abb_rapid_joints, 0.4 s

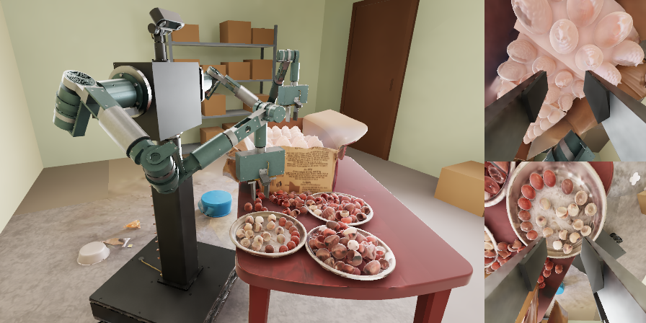R joints -32 77 39 -86 55 111 105, 452 -149 168, 1 5 -100, -77 -64 -4, 38. L joints -141 -72 121 -111 -58 138 -23, 450 374 327, 0 0 -100, -58 -82 0, 40. Camera 672 -925 578, -32 88 -34, 94 34 0
T_ROB_R: MoveAbsJ [-32.5,76.8,38.7,-86.4,54.7,111.2,105.4], vmax, fine, tool0;
T_ROB_R: g_MoveTo 38.0;
T_ROB_L: MoveAbsJ [-141.5,-71.8,120.6,-110.8,-58.4,138.3,-22.7], vmax, fine, tool0;
T_ROB_L: g_MoveTo 40.2;

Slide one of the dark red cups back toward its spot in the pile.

T_ROB_R: MoveAbsJ [-29.6,67.3,41.8,-87.8,58.8,114.2,89.1], vmax, fine, tool0;
T_ROB_R: g_MoveTo 36.5;
T_ROB_L: g_MoveTo 40.1;
